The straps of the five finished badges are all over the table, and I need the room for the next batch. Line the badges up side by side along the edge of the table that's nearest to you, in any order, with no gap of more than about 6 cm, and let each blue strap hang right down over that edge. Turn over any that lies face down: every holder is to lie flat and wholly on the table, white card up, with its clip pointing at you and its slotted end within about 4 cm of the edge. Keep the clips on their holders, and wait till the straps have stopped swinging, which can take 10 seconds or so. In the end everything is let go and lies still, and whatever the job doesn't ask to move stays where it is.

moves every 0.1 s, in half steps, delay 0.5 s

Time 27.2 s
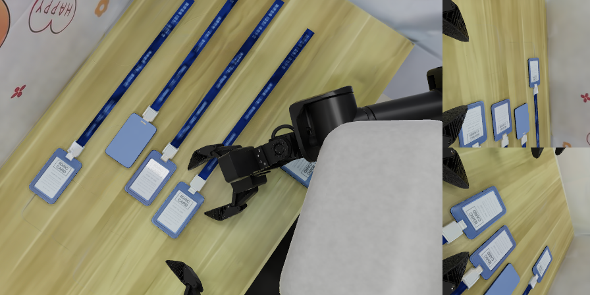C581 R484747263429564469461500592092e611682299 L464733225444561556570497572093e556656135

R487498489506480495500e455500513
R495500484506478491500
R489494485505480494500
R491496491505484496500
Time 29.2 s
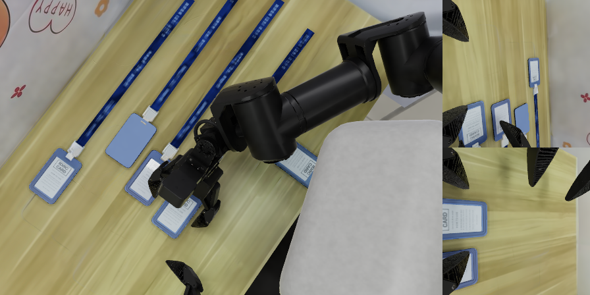C581 R475748253461576448419499559088e577682314 L464733225444561556570497572093e556656135

R502504499500500500491
R502502499500500500481
R502502499500502500485
R500502500500502500489
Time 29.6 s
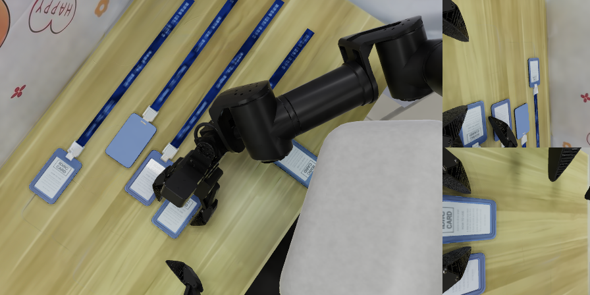C581 R475755253462577448419500559079e577682312 L464733225444561556570497572093e556656135

R503504500500500500489
R503504500500500500489
R503486500
R503470500
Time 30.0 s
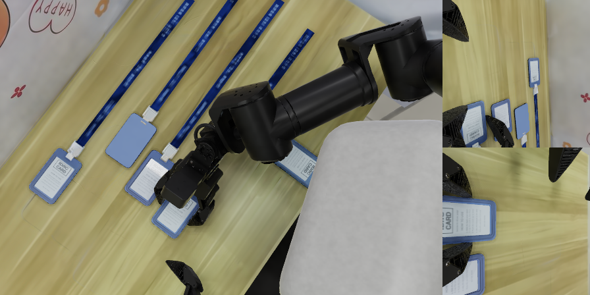C581 R475755253462577448419500559068e577682312 L464733225444561556570497572093e556656135

R497442500
R494424499
R493446500
R493476498
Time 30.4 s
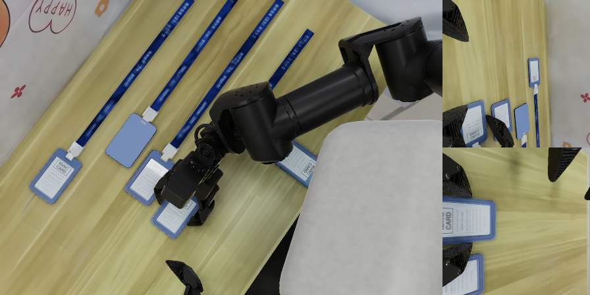C581 R475755253462577448419500559068e577682312 L464733225444561556570497572093e556656135

hold
R499496498
R499496498
R497496500
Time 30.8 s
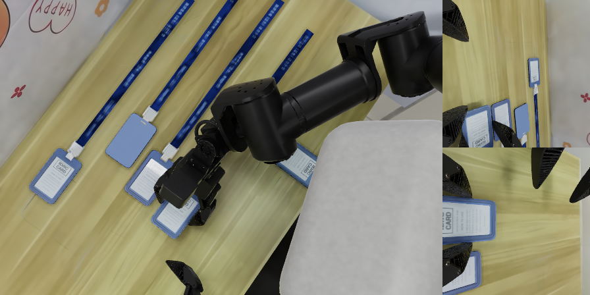C581 R476746253462577449419500559068e577681314 L464733225444561556570497572093e556656135

R497496500
hold
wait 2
R530500500492506496490 L509496491508504494500
R560504501485512493490 L518490484516506488500
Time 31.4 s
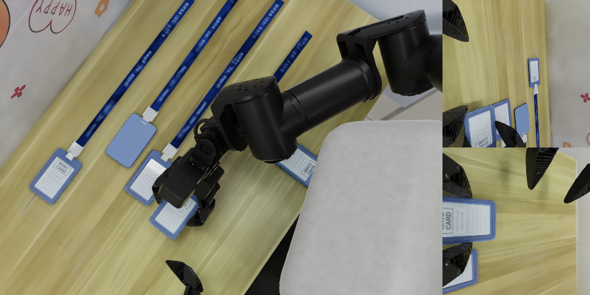C581 R476745253462577449419500559068e577681314 L464733225444561556570497572093e556656135

R561510502486510495490 L514496475510504490500e479466461
R560504501486512495490 L512494476511504487500e471466457
R567498503485516493490 L517490480514506485500
R578500502481516491490 L516488474515504484500
R551502502488510494490 L509494479509502489500
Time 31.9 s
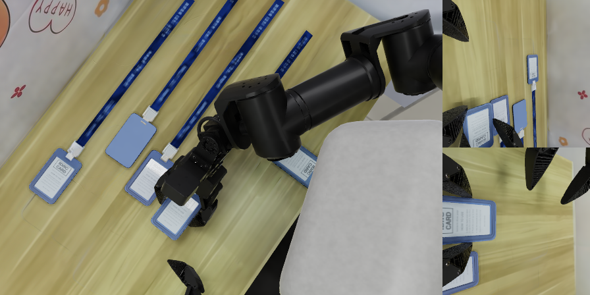C581 R479744253462575447421503561068e580681314 L465732225447560560571491570093e556655133

R551500505490512493490 L505490479506500488500e482476476
R561490502484516492490 L509484486511500482500e479472475
R575494504482518489490 L511480485513500481500
R574490506483520487490 L509478486512498479500
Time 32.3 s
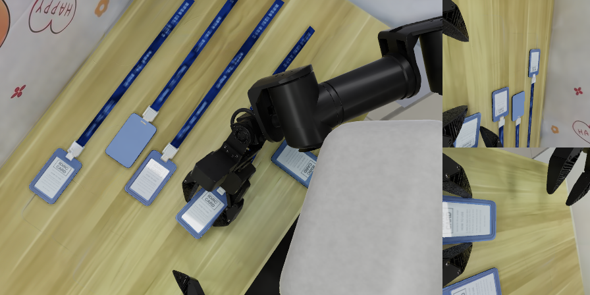C581 R491744253459571442427513567068e595680314 L469729222456558568571477566093e553648127

R572484504483520487490e583468474 L508476487512496476500
R566484502486518488490e573470474 L504478492510496480500
R566482502485520486490 L504478495509494479500
R569478506484520485490 L506476498508492474500
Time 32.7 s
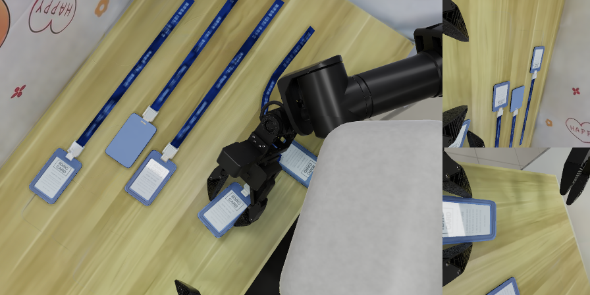C581 R503742253457566439434524571068e609677313 L471726219462557573568463563093e551644124

R561484505487516485490 L503480498506492481500
R559482506488518484490 L501482502506492481500
R564474506486520481490 L506482505507490472500e482496489
R555480504490516483490 L501484504505492479500e479496488
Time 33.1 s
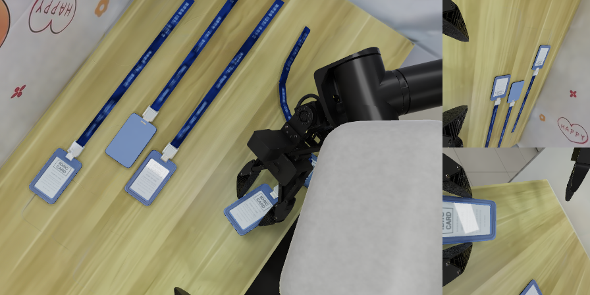C581 R516738254454563437447537576068e623671309 L473722217469556577558447561093e550641122

R553478508490516483490 L499488506503492480500
R560472508487520479490 L504488509504490472500
R550480508490516483490e540464466 L500490507503492480500
R551480509491516481490e536464458 L496494508502492479500
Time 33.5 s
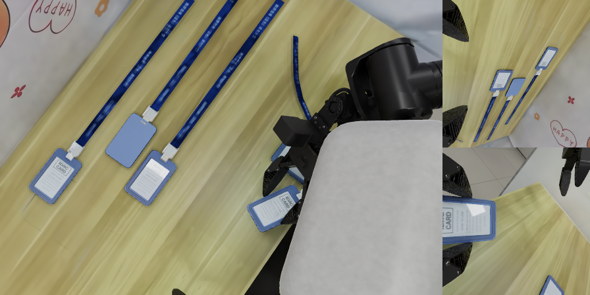C581 R526734254453561436459549577068e633664307 L474719217473556578545436561093e549640121

R558472512488520477490 L498494514503488470500
R544480510491516481490 L495496511500492480500
R546488516494516482490 L494502512500492480500
R560484518492520476490 L494502519502490472500
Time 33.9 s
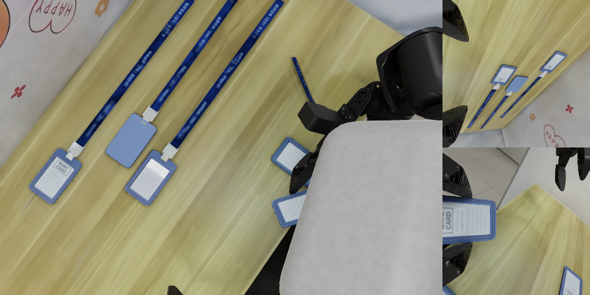C581 R538728255453561437477561576068e643654302 L475715219479558579526426561093e544641119

R549490516494516482490 L493502515502494479500
R545494521497516482490 L492504516499494478500
R559494524495522476490 L489508518499490471500
R550496521497518482490 L490506517499492478500
